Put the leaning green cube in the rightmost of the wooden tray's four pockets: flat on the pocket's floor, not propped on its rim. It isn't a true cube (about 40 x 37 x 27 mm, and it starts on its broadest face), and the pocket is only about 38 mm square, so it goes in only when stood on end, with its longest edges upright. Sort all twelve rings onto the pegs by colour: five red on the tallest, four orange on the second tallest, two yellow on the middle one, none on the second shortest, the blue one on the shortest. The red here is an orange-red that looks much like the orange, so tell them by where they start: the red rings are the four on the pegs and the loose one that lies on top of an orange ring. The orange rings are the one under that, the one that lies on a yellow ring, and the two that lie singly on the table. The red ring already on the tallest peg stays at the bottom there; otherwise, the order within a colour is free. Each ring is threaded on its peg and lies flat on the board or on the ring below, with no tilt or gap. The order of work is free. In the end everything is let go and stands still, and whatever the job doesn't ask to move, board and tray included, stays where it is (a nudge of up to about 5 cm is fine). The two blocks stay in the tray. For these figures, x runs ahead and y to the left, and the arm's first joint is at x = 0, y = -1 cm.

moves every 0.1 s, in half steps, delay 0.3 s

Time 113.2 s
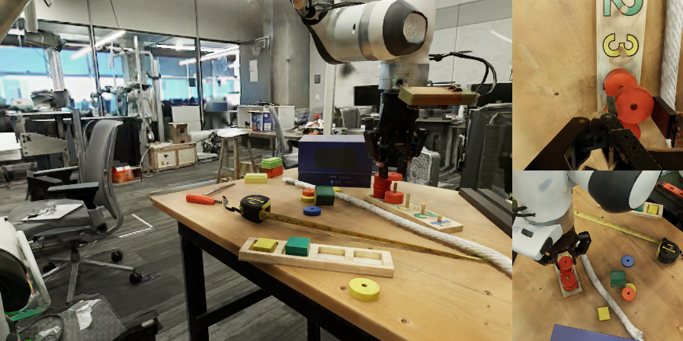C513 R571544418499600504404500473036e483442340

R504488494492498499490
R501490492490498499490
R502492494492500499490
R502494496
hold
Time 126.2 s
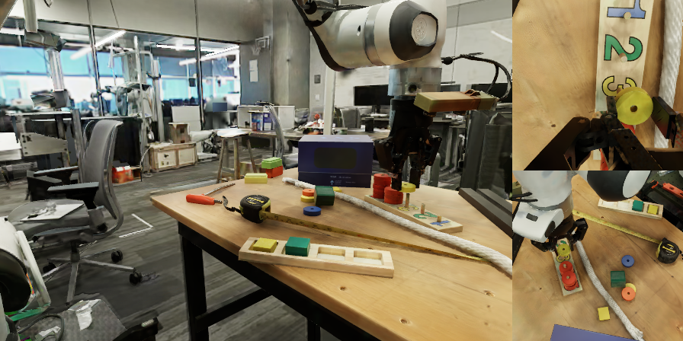C513 R573547407503600501405503469036e482439336

R502488498496508504490
R502490498496508506490
R502492498496506504490
R502496498
hold
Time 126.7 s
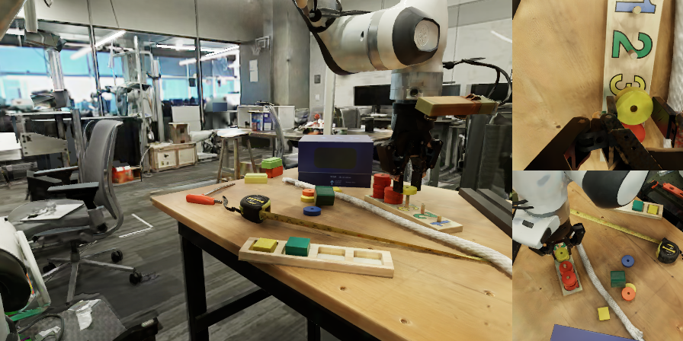C513 R574546408502600501404502471036e484441338

R502502496
R502502496
hold
hold
hold
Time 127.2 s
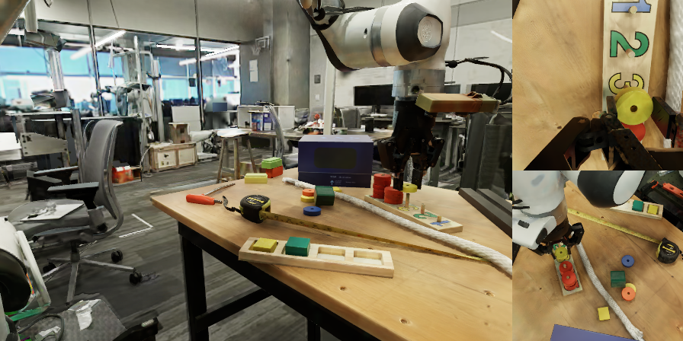C513 R574546408500600500404500473036e484442338

hold
hold
hold
hold
R498502496
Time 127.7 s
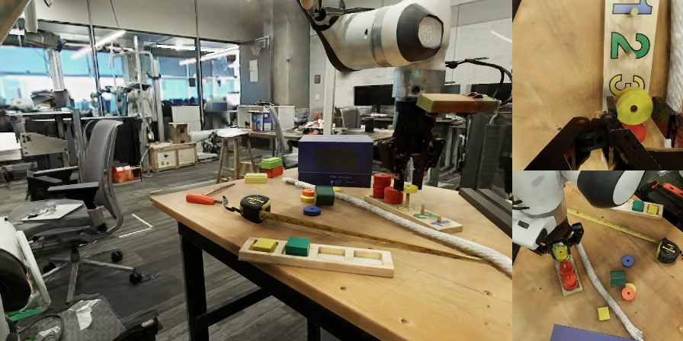C513 R574546408500600500404500473036e485442338

R498508494
R498510494
R496512494
R498514496
R498516496
R500514498
R502514500
R502512500
R504512502
R504510502
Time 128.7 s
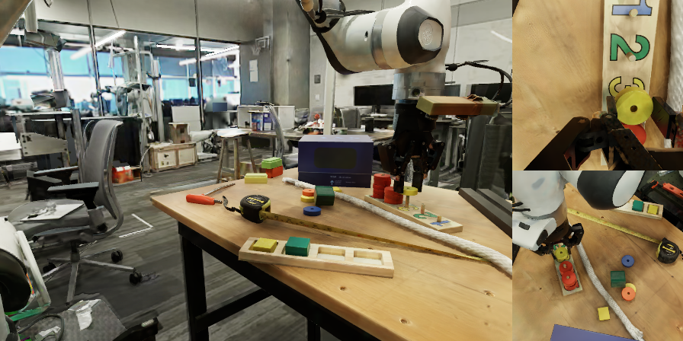C513 R574547407500600499404499473036e485442338

R504510502
R504508502
R504508502
R504506502
R504506504
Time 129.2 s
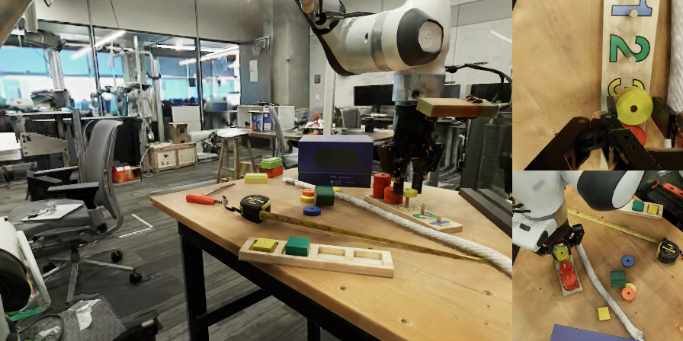C513 R574548407499600499404499473036e485442338

R504504502
hold
hold
hold
hold
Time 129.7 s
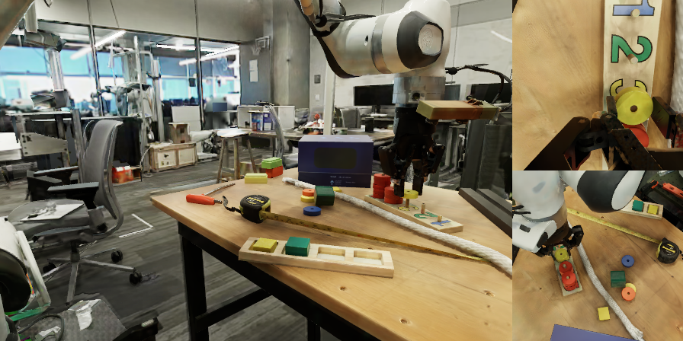C513 R575549407500600499404500473036e485443339

hold
hold
R498512500
R500526502
R502534502
R502538504
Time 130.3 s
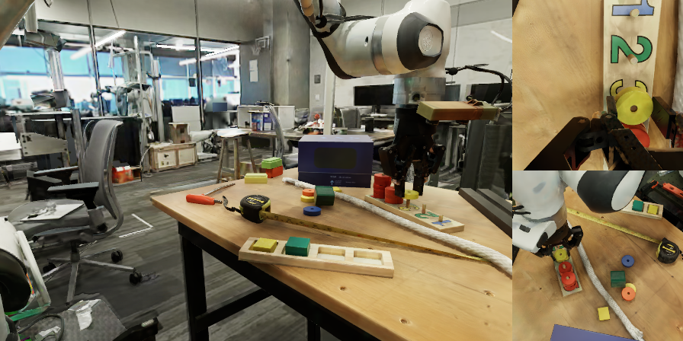C513 R575549407501600500404500473036e486443339

R502528504500500502517
R502516504500500502517
R502506506502500502517
R504500506502500500510
R502476506
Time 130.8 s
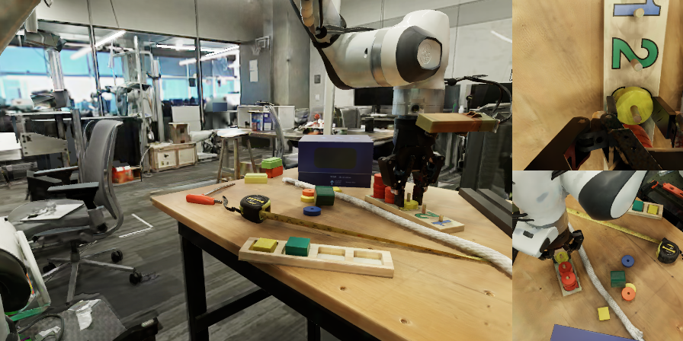C513 R575555407500600499404500473039e487445339

R500456506
R466426508500502502500
R430402506500506502500
R378414506498510504500
R336436500496514504500
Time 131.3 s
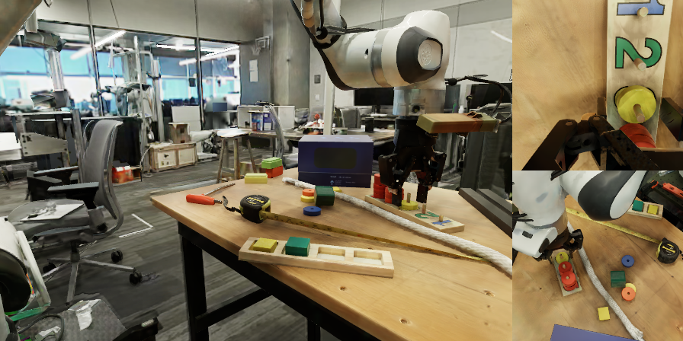C513 R576553408502600500404502473052e485443339

R309464494496516504500
R303482489496518504500
R313502484496516500500
R324516479498516498500
R364540477498514498500
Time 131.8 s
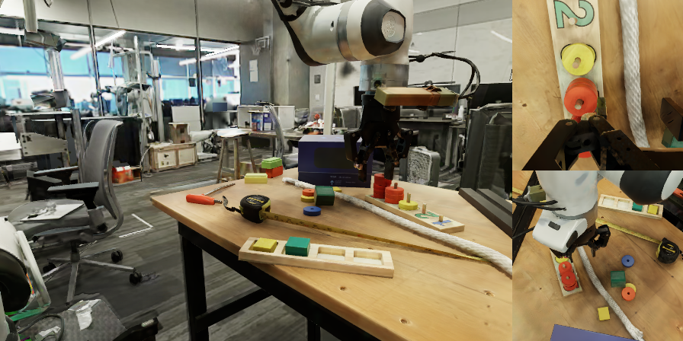C513 R553543413500600501402500480052e474433335

R400558476498510498500
R444556475498506498500
R475550480
R493528484
R499514492
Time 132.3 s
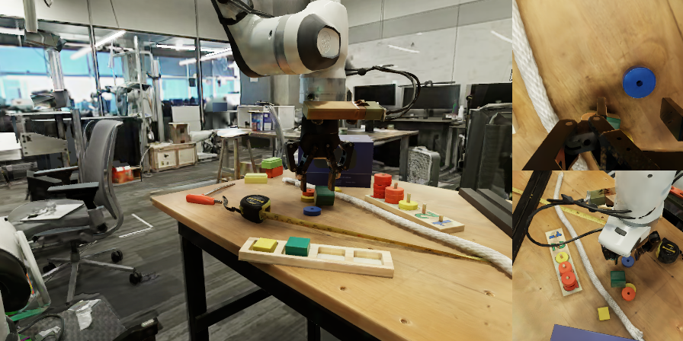C513 R529550413499600500401499486052e465426332

R502504496
R502502496
R502500496
R502500496
hold
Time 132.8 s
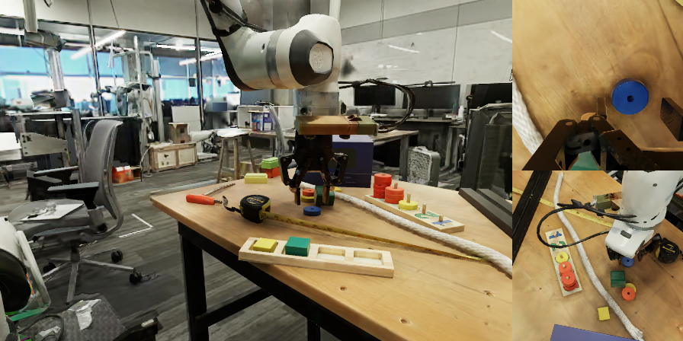C513 R527554412499600500401499487052e465426332

hold
hold
hold
hold
hold
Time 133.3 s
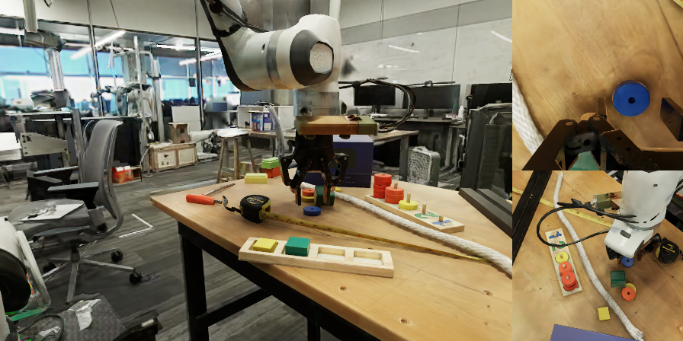C513 R527555411500600500401500488052e465426332

hold
hold
hold
hold
R500512500
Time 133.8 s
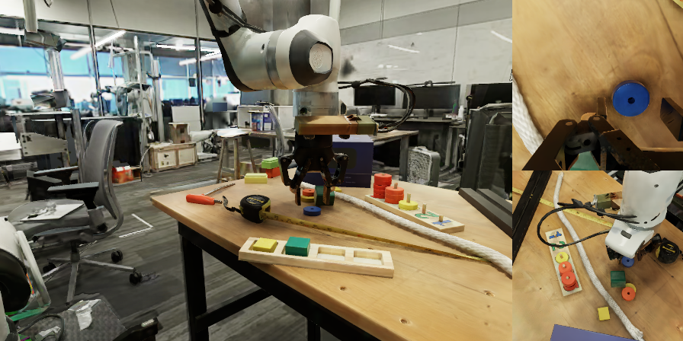C513 R527555411500600499401500488052e464426332

R498524500
R500526500
R500526500
R502518502
R502512504
R502508504
R502506504
R502506504
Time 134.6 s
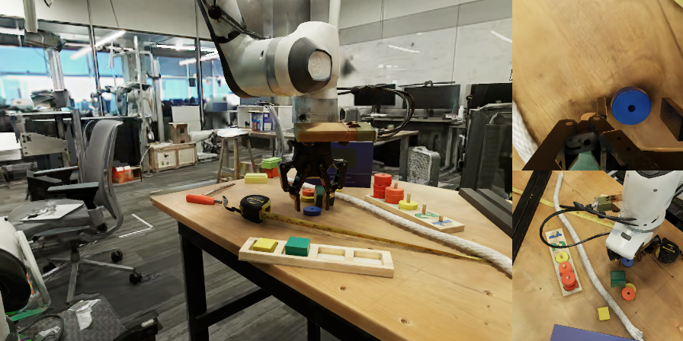C513 R527558410500600499401500488052e465427333

R502504504
R502504504500500500460
R502504504500500500460
R502502504500500500460
R502500504500500500461
R502476504500500500465
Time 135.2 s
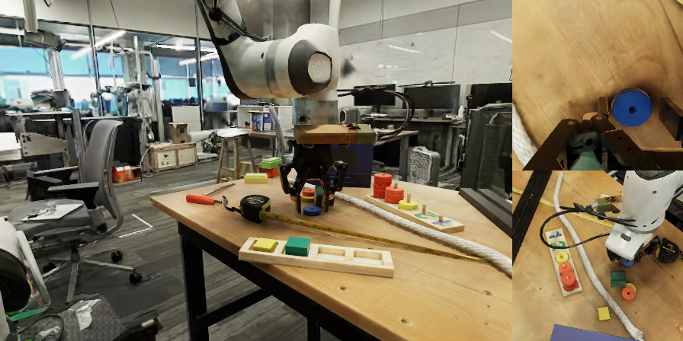C513 R527558410500600499401500488040e465427333

R504452502500500500465
R539422485500496500465
R568400464498494502490
R608408437498488502490
R637428421498482504490
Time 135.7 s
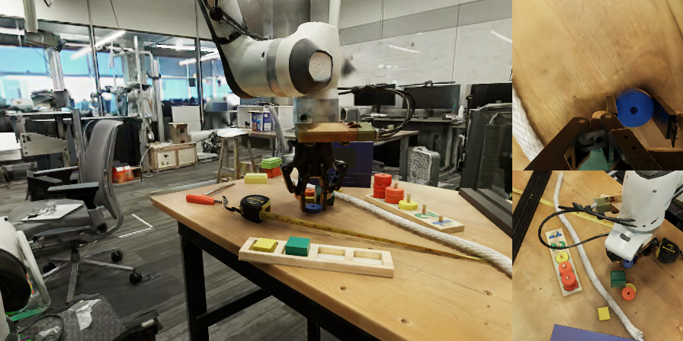C513 R529556412501600501401502488036e466427333

R651458414496478504490
R653480416496478506490
R652496428497478508490
R650504436497478508490
R633518451499480508490
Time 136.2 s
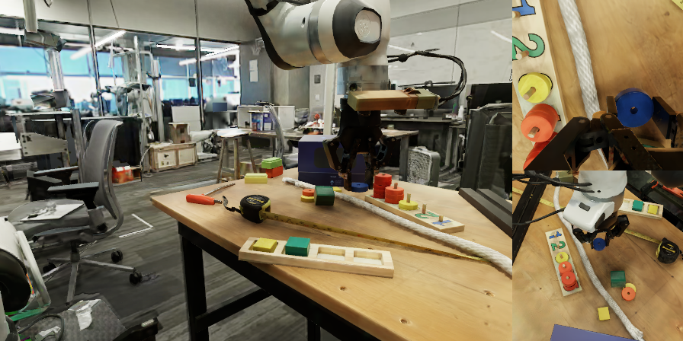C513 R551544401504600501402504483036e469427329

R614530463501484508490
R573540481501488510490
R538544496503490510490
R512530505503492510490
R501512510503494508490
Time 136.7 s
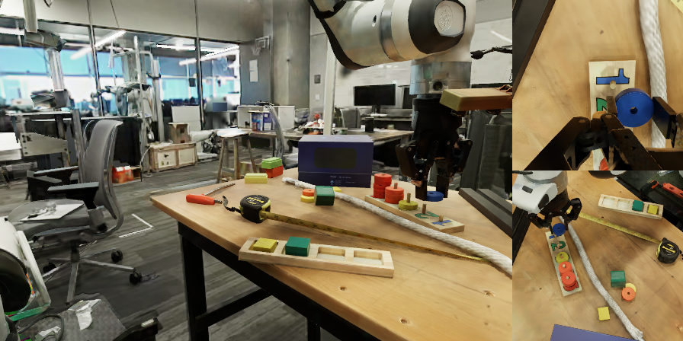C513 R579547387504600499404504474036e481434330

R499496510505496508490
R497490508504496506490
R494488506505496508490
R492490505505496508490
R492492503503496508490
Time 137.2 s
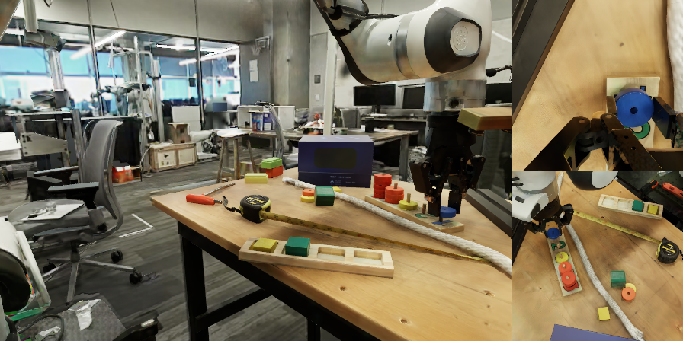C513 R582552387503600498404503473036e486439332

R496496500502496504490
hold
hold
hold
hold
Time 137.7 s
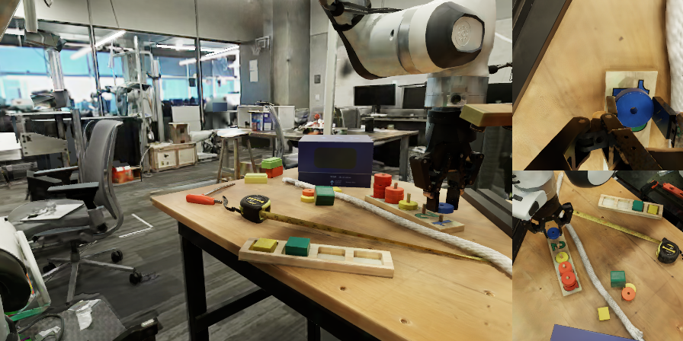C513 R581550388501600500404501471036e486439332

hold
R498502496
R498504494
R498504494
R498504494
R496504494
R496504496
R496508496
R498510496
R500510498
R500512500
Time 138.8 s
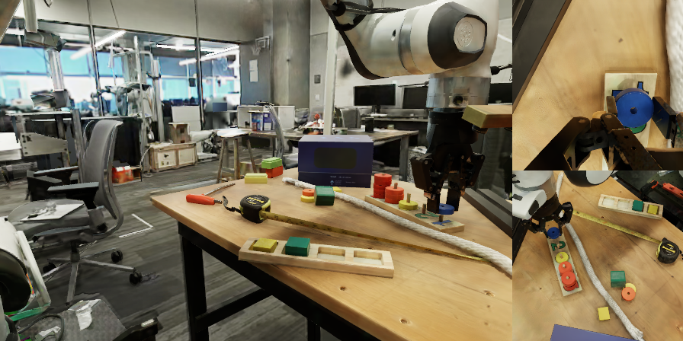C513 R581551388500600500404500470036e486439332

R504510502
R504510502
R508508503
R510508505
R510508505
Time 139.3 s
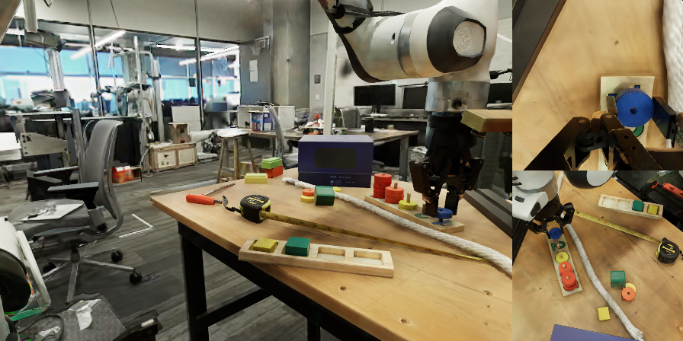C513 R580553387499600499404499470036e486439332

R510510505
R510510505
R510510505
R510510505
R510510505
R510510505
R508510505
R506510504
R504510502
R502502502
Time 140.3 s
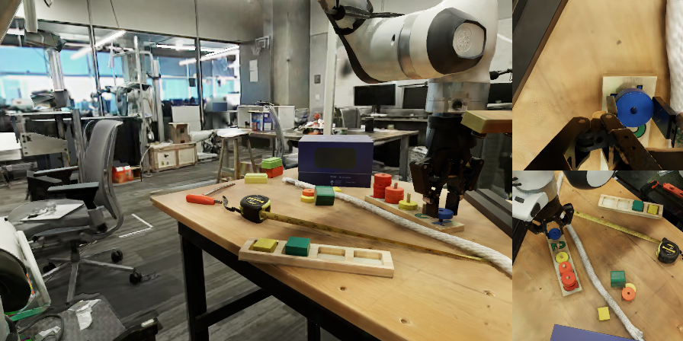C513 R581553387500600500404500470036e486439332

R502492502
R502488502
R502488502
R500490502
R500492500
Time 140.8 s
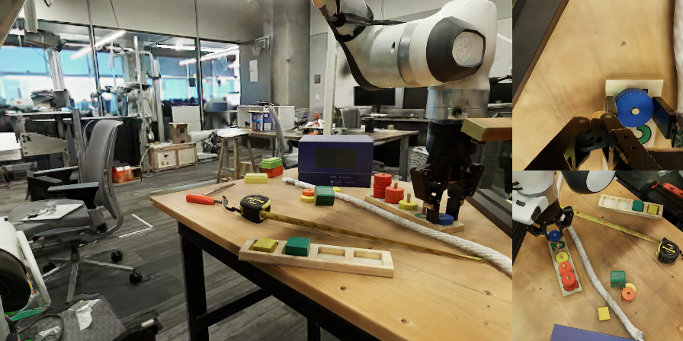C513 R581555388500600500404500470036e487440332

R498494498
R496494498
R496496498
R496496498
R492502495
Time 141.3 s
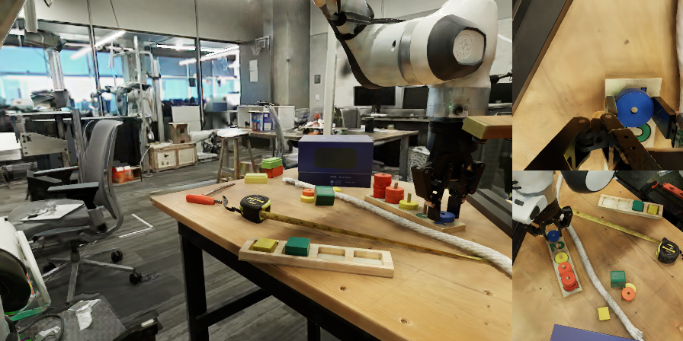C513 R582554388501600500404501470036e487440332

R488506493
R488506493498500502519
R488506493498500502519
R490506493498500502519
R490506493498500502512
R486482495498498500500
R484458497496496500500
R453436521485476487500
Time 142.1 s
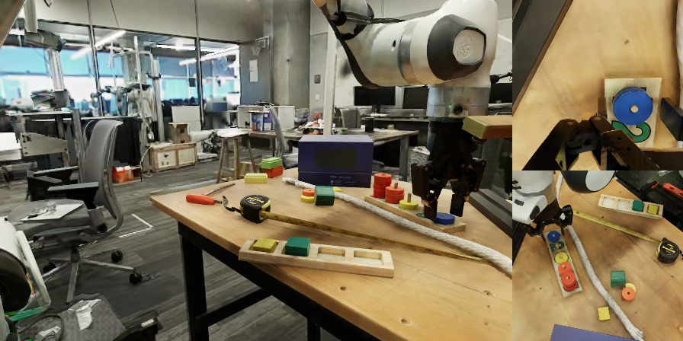C513 R582554388501600500404501470055e486440332

R423420543472456476500
R394434561466440464500
R378450570465432456500
R384472564471432448500
R395486555476430441500
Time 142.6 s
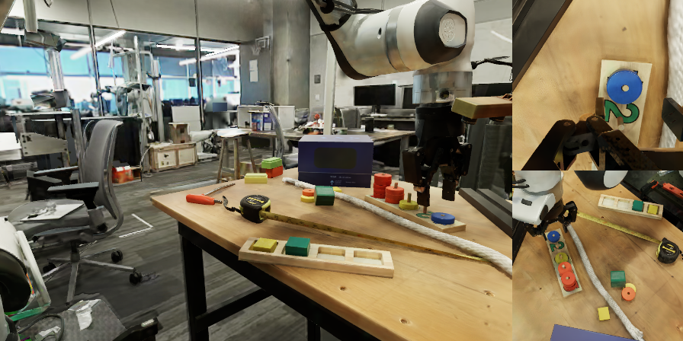C513 R575546394510599492412505453055e480435333

R403494548484430441500
R405496548492430440500
R395496557500430442500
R390494561507432445500
R413494544510452463500
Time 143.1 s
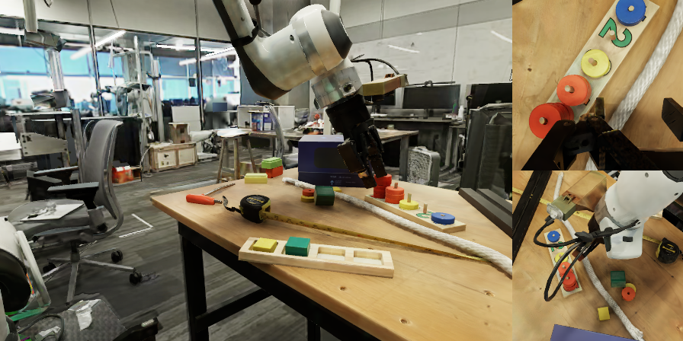C513 R557542408545588488445517418055e465428334

R417496543512462473500
R421494549512466475500
R439506542513476483500
R454522531509488491500
R475518516508496497500
